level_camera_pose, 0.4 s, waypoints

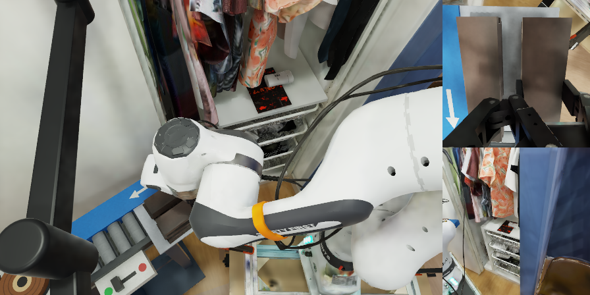R -69 723 214, -1 100 0, 60 1 -80, 45. Camera 968, 0 89 45, 100 0 0
R483681303499600500560501420045

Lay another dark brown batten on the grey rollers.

R483679303500600500560500420005
